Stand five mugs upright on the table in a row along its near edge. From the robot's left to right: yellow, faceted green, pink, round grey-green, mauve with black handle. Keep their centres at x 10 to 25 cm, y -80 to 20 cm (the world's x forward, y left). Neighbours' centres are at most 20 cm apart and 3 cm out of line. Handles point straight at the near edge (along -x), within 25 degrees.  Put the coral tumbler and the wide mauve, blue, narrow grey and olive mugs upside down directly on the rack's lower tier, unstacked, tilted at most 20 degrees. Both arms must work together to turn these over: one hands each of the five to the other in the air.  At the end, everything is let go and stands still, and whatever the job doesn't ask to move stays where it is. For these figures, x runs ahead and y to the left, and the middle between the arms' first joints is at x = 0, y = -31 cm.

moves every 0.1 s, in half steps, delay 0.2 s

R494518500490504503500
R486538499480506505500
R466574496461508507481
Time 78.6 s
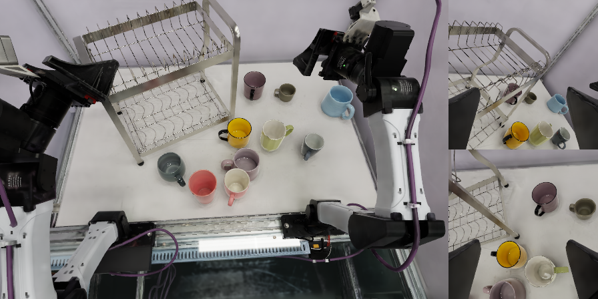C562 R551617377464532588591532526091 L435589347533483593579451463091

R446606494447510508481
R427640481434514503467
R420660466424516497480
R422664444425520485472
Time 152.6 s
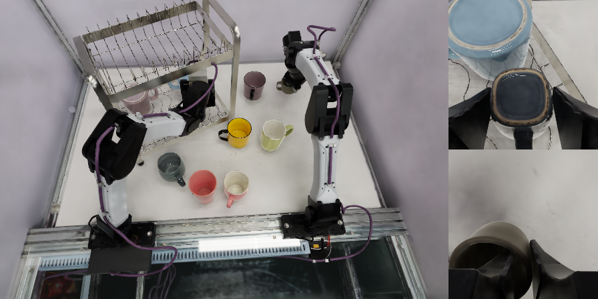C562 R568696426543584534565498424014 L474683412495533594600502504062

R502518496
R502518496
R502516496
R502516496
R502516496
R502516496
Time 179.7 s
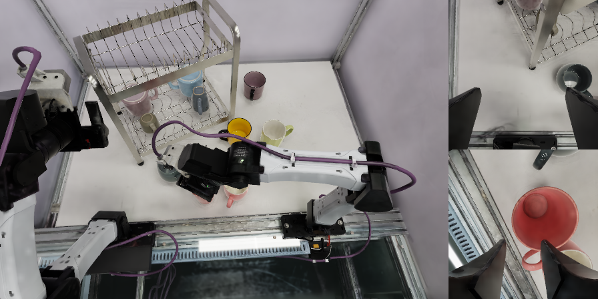C562 R480672310448583521533496594038 L415627334494559580600503505089

R512506507504502494500 L510484505508506499500
R512506507504502494500 L506490502504504498500
R510504507502502494500 L502492500
R508504505 L500496500
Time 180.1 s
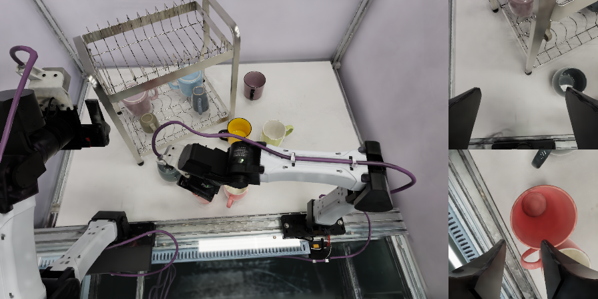C562 R480672310449583522533495594038 L417625335497556583600502502089

R506504502 L498496498
L498496498
L498496498
hold
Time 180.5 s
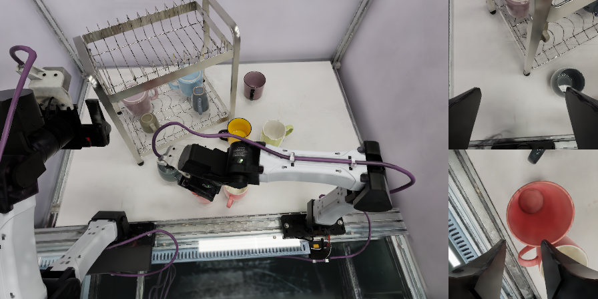C562 R481672311451584523534494594038 L417625335499556583600502500089

hold
hold
hold
hold
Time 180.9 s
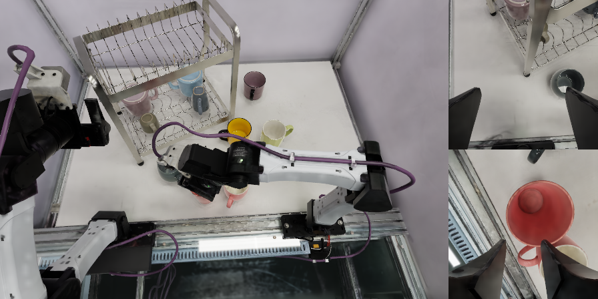C562 R482672311451584523534494594038 L417624335499555584600502500089

R488502499502502504500
R476504498502504506500
R462516495502504506500
R450528493501502508500
R449540488499502508500
R451546489499502510500
R466556492499502508500
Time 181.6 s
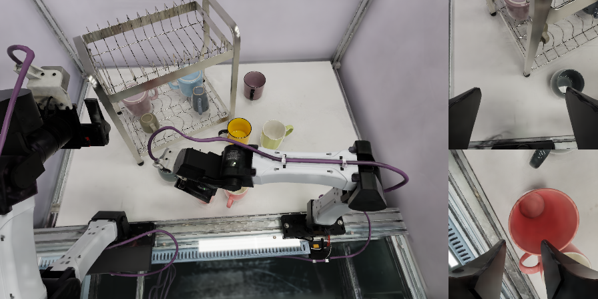C562 R478676310452584524533492594038 L417624335499555584600502500089

R480568495498502506500
R492568495
R494560498498502504500
R494544496
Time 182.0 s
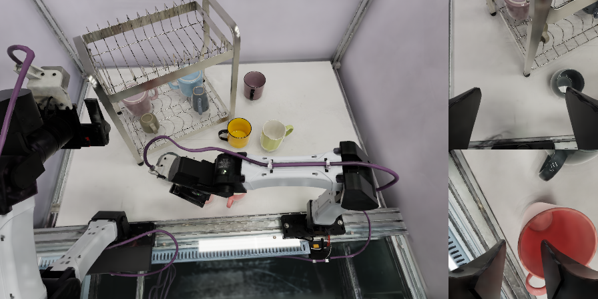C562 R475683309451584524533492594038 L417624335499555584600502500089

R496534496498502502500
R498524496
R500520496
R502520496498502500462
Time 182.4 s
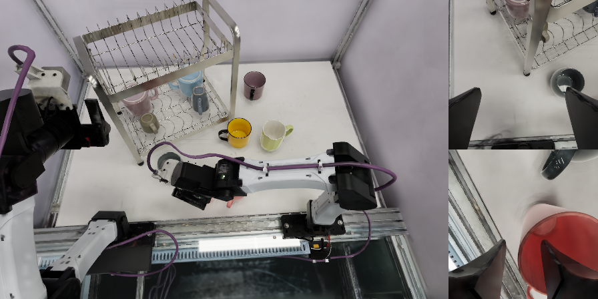C562 R475689309451584524533492594038 L417625335499555583600502500089

R502518496498502500462
R502518496498502500477
R502518496
R502516496
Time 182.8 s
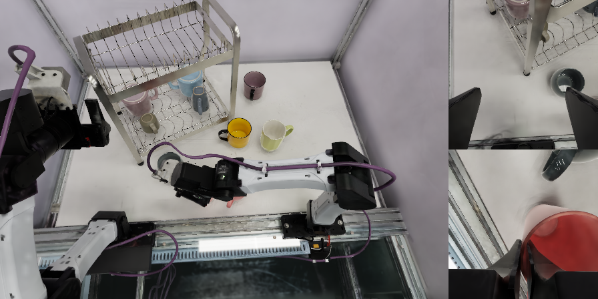C562 R474689309450584524533493594006 L417625335499555583600502500089

R504516496
R508516495496502496496
R510516495496502494496
R514508495497502492496
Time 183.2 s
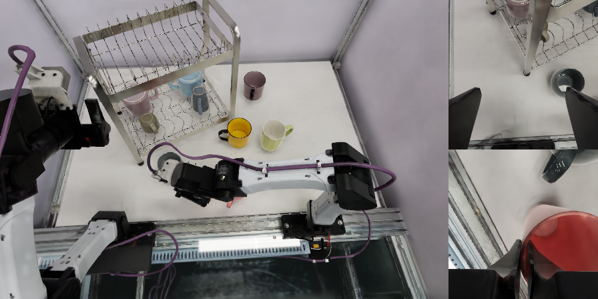C562 R474689309450583524533493594006 L417625335499555583600502500089

R516498495497502492496
R516480495497502492496
R518462495497502492496
R510448495496502494496
R496436498498500502496
R490444497500500506496
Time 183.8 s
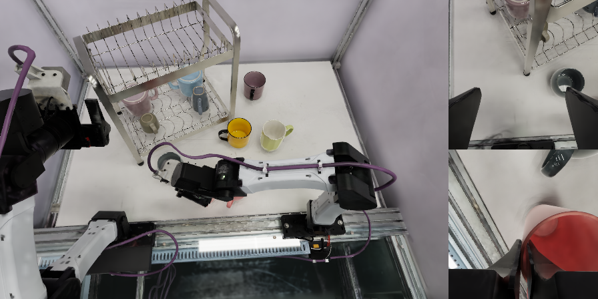C562 R476688309452585524533492594006 L417625335499555583600502500089

R492460497
R498470498
R498470498
R494470498
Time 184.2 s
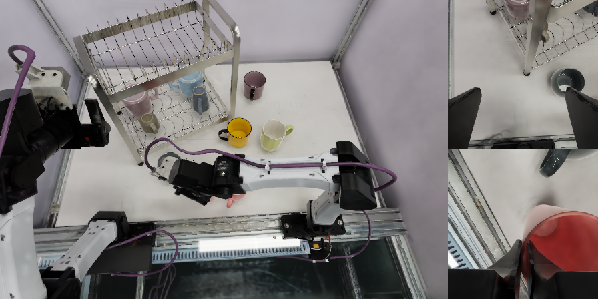C562 R475685309453585524534492594006 L417625335499555583600502500089

R494470498
R492472497500500506496
R494478498
R498486498
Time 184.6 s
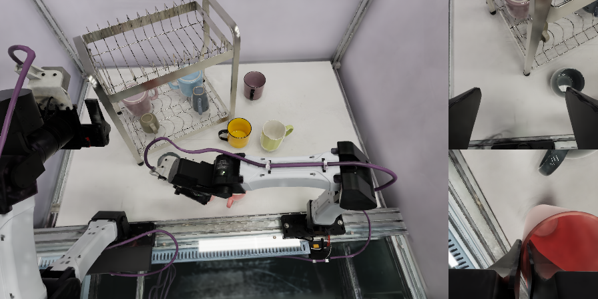C562 R475683309453585524534492594006 L417625335499555583600502500089

R502492498
R502494500
R500494500
R500494500
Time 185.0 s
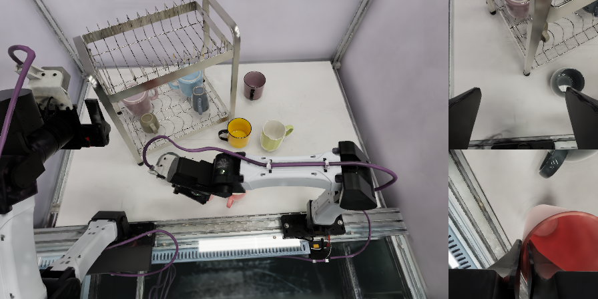C562 R475682309452584524534493594006 L417625335499555583600502500089

R500496500
hold
hold
hold
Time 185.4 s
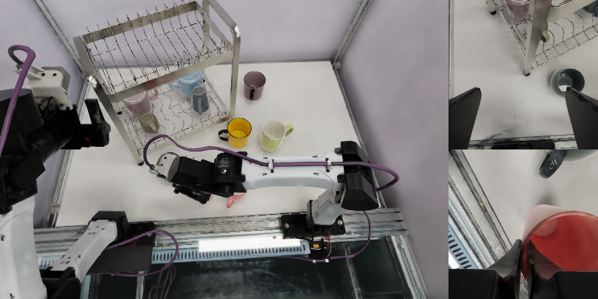C562 R475681309451584524534493594006 L417625335499555583600502500089

hold
R494488500495506510496
R488474497493510522496
R486438503485522543496 L500498502502498500500
R487412509482530561496 L498498502
R500384522477538579496 L507496509509494491500
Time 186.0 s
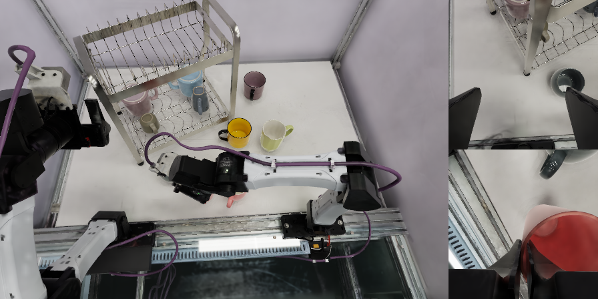C562 R474678308448582524536496593006 L417625335499555583600502501089

R511364539472546592496 L515492513513492483500
R526356558471550600496 L543490521523492463500
R537354569471552604496 L562494526530490448500
R549362578475552607496 L592496530533492426500
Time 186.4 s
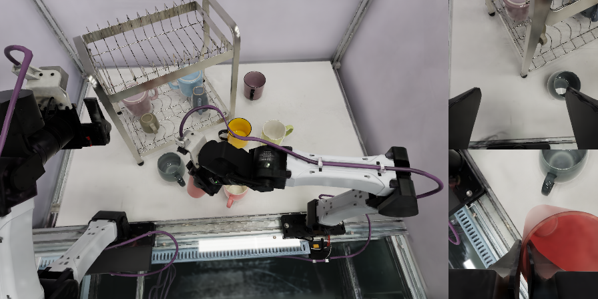C562 R478660311426561528550521584006 L418624335499553585600497503089

R560370584477550607496 L608492531534494410500
R570380587478548609496 L618484530531494396500
R578384590480548611496 L622478530528492390500
R577400577485540603496 L625472525522492385500
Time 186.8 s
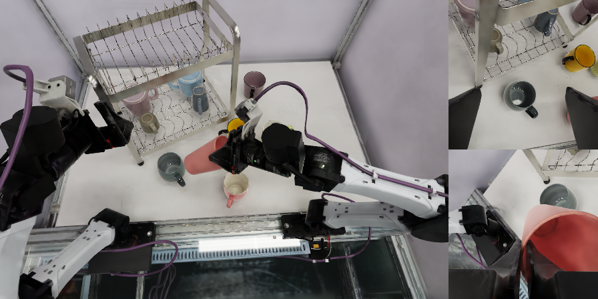C562 R490641323415524547552556565006 L433627336517541589594467497089

R574414567489534597496 L625468521516492383500
R557440552493524576496 L617470512510488382500
R543458539494518560496 L612472506504484382500
R520476525498510536496 L601480489500480386500
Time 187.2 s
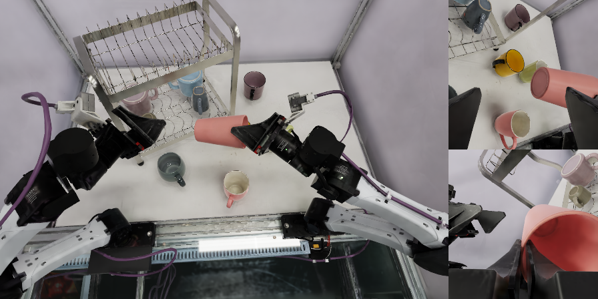C562 R504629334425490566533580550006 L454629336538523590568427490089

R507494519499506518496 L588486480494474389500
R499500514501504508496 L570502475488474407500
R499504514502504504496 L554512476485476421500
R497506512 L539512489488484443500
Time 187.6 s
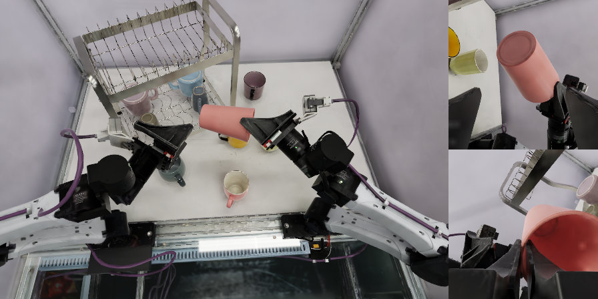C562 R509625337431479569520586547006 L474631331545506589527404493089

R497508514 L532514500493490461500
R497508512 L525510516497496480500
R497508512 L522512526499498492500
R497508512 L512512531500498498500
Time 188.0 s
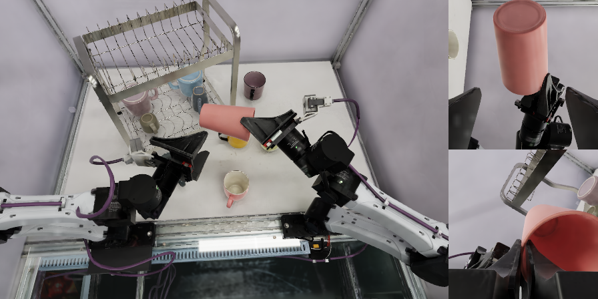C562 R509624337432478569520586547006 L483634328541501591503400500089

R497504510 L510516529500496504500
R498502506 L509512515
L508510505
L504504502
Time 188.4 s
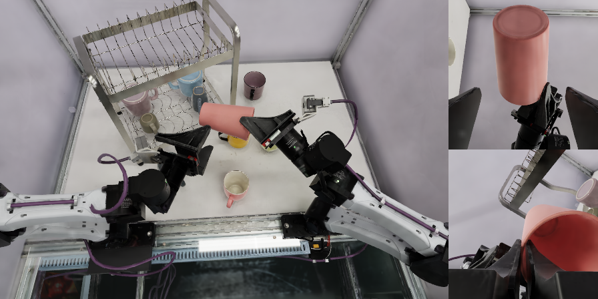C562 R509625338433477570520586547006 L485636333537501593501400500089

hold
hold
hold
hold
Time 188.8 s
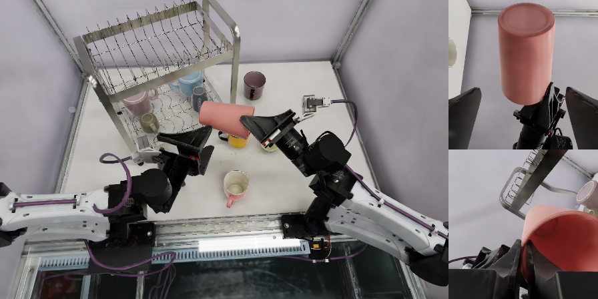C562 R509625338433476571520586547006 L485636333537501593501400501089

L500504500
L500504498
L500504500
L498504500
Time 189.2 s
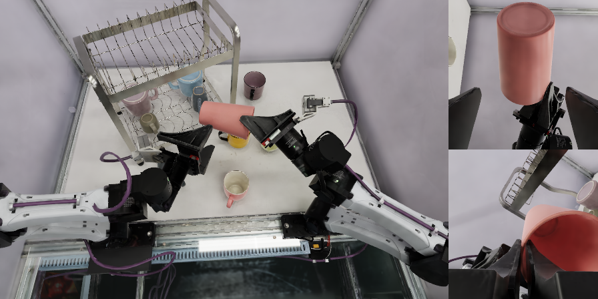C562 R509625338433476571520586547006 L486636333538501592501400501089

L498504500
L498504500
L504502500502502500500
L508498501
L518496505500502498500
L527498510
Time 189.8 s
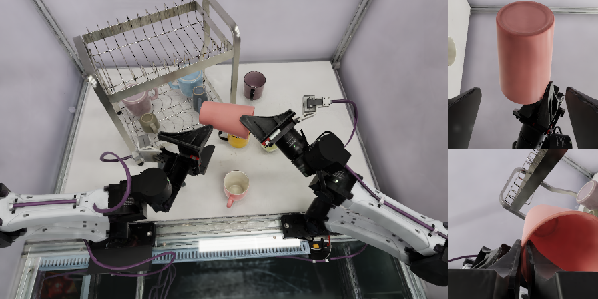C562 R509625338433476571520586547006 L486636333539500592501400500089

L539496517500502500500
L545484519
L542472525503504492500
L540468529503504490500
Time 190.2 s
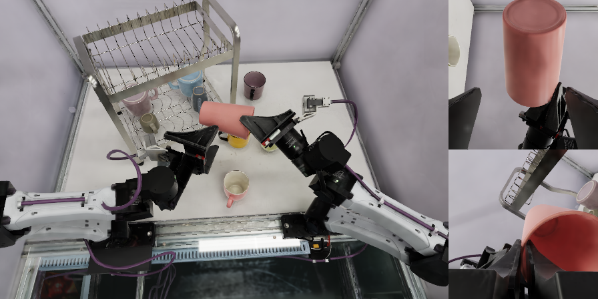C562 R509625338433476571520586547006 L489638335539502592504400501089

L531472538503504492500
L529474544503506492500
L527474548502506494500
L527474548502506494500
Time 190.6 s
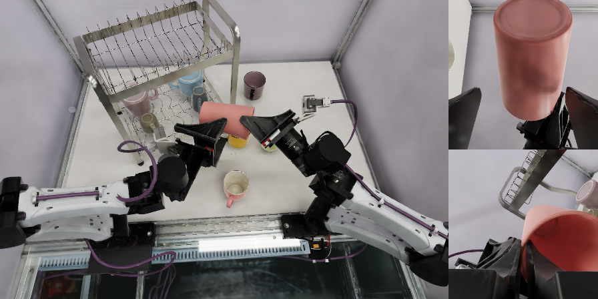C562 R509625338433477571520586547006 L494638341539502592503400501089

L525476540502504494500
L522480534502504494500
L514482523502502496500
L511482517
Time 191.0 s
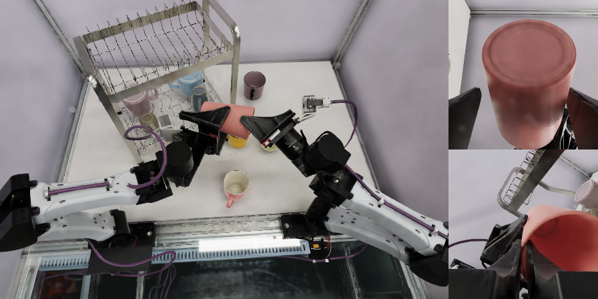C562 R509626339433477571521586547006 L496638349539502592503400501089

R500496500 L507482511502500496467
R500496500 L508482507502500496467
R500492500 L508486505502500498476
R500490498 L508488505500500498481
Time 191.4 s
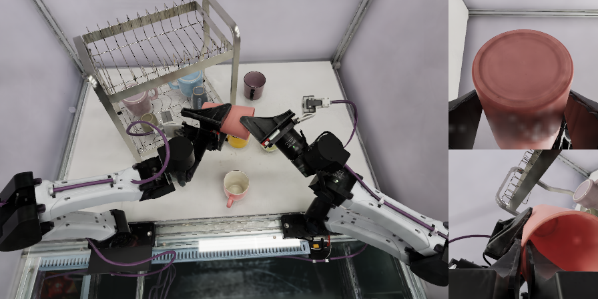C562 R509626339433478571521586546006 L497637351539501592502400501078

R500490498 L508488505500500498481
R500492498 L508488503500500498481
R500492498 L506488502
R498492496 L504490500
R498494496 L502492498
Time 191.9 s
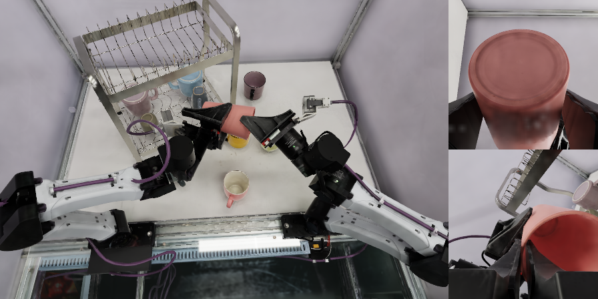C562 R509626339434478572521586546006 L497637352539501592502400500076

R496496496 L502496498
R496498496 L502496498
R496498496 L502496498
R496498498 L502496498
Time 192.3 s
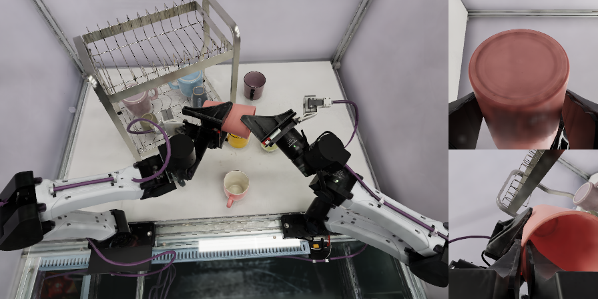C562 R509626339435477572521586546006 L497636352539501592503400500076

R496498498 L502496498
R496498498
R496498496
R496498498
R496498498
R498498498
R498498498
R498498498
R498498496
R498498496
R498498498
R498500496500498500534
R496500496498496500534
R502508494496496498528
R516518505492502495500 L496500500504500504490
R534524506490506493500 L494506500503498510490
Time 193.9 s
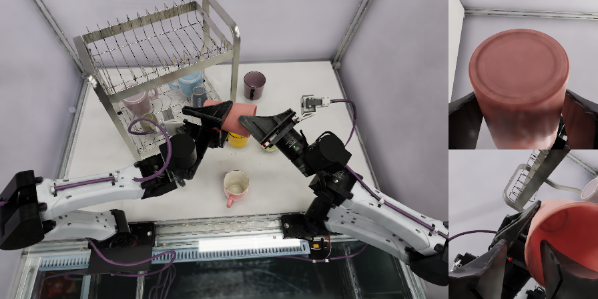C562 R508624337431475568517586548037 L498636352539501592499400502076

R546528501491504491500 L492512501503496514490
R562534504489508489500 L478528504502492530490
R570536509489512485500 L461542511501486546490
R572542537484526473500 L437564516499482574490
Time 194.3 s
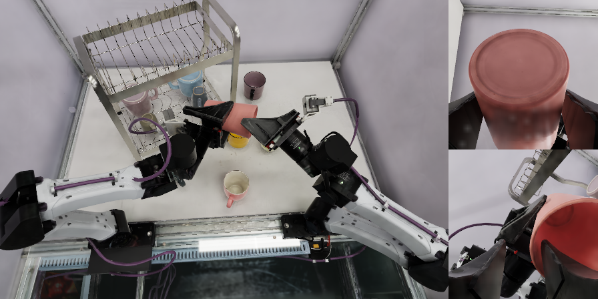C562 R511623335428474565514586550038 L498635352540501592500400501076

R568540561483534463500 L412580520499476598490
R573550605472550446500 L398582527498474614490
R579570640463562431500 L392576531498474622490
R575608668449562418500 L397574539497474628490
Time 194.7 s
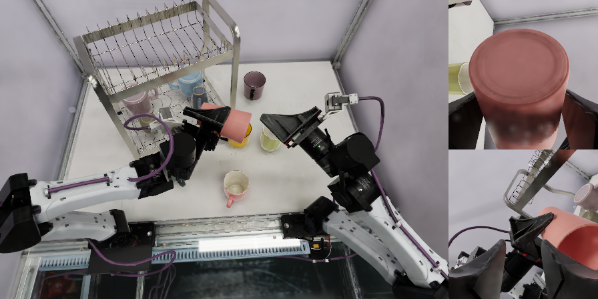C562 R522620337433477571524584549038 L493642353534512593527404502076

R574638673442558412500 L401576543497474630490
R577662662440550410500 L400584549495472634490
R580664648442544410500 L400592551491470636490
R581658632448536410500 L397586547489470626490
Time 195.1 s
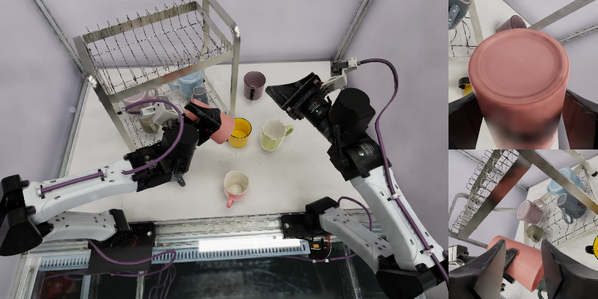C562 R527626361449510585558577525038 L482648359515523596570429506076

R580652622450530412500 L397570543490470616490
R576640615458522415500 L408550530492474592490
R572634613462518417500 L420534521493478574490
R566632613465512419500 L441516510495484550490
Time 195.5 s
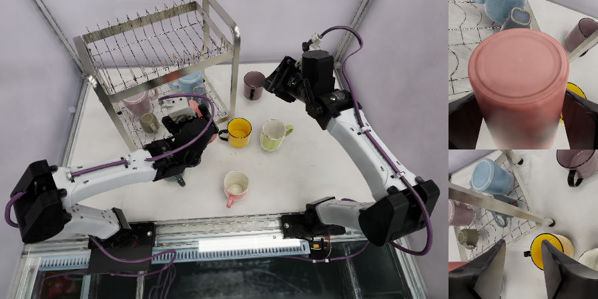C562 R529647385467548581584554502038 L473661366491529595595475517076

R560626614469510422500 L456506505498488532490
R552616618477506428500 L466502502498490522490
R544606619483504433500 L468500500499490518490
R541590603490506443500 L470502500499488516490
